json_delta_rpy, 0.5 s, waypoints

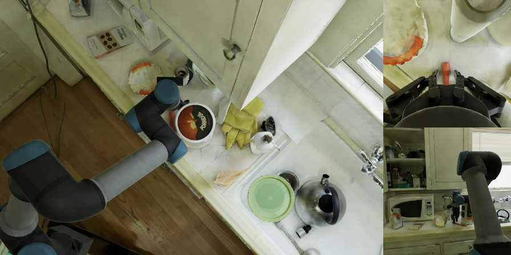R 657 -156 24, 5 2 -100, 39 -92 0, 43. Camera 367 -368 1535, 16 7 -98, 41 -91 0

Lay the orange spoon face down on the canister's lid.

{"arm": {"position": {"x": -0.7, "y": 0.9, "z": 5.2}, "rotation": {"roll": 0.2, "pitch": 0.4, "yaw": 0.0}, "grip": 0.00}}
